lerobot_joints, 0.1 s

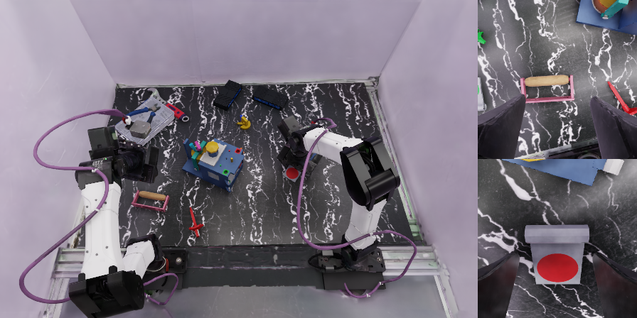R joints 26 108 68 -41 17 62, 326 -167 19, 27 -21 -94, -60 -80 0, 77. L joints 13 55 59 -58 17 22, 229 316 205, 62 -17 -77, -26 -96 0, 66. Camera -178 29 962, 50 1 -87, -1 -100 -1
{"right_j1.pos": 26.1, "right_j2.pos": 108.2, "right_j3.pos": 68.2, "right_j4.pos": -40.7, "right_j5.pos": 17.3, "right_j6.pos": 61.7, "right_grip.pos": 90, "left_j1.pos": 12.8, "left_j2.pos": 55.1, "left_j3.pos": 59.2, "left_j4.pos": -57.7, "left_j5.pos": 17.2, "left_j6.pos": 22.0, "left_grip.pos": 76}

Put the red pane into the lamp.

{"right_j1.pos": 26.0, "right_j2.pos": 108.0, "right_j3.pos": 67.8, "right_j4.pos": -40.2, "right_j5.pos": 17.0, "right_j6.pos": 60.8, "right_grip.pos": 91, "left_j1.pos": 12.8, "left_j2.pos": 55.1, "left_j3.pos": 59.2, "left_j4.pos": -57.7, "left_j5.pos": 17.2, "left_j6.pos": 22.0, "left_grip.pos": 77}
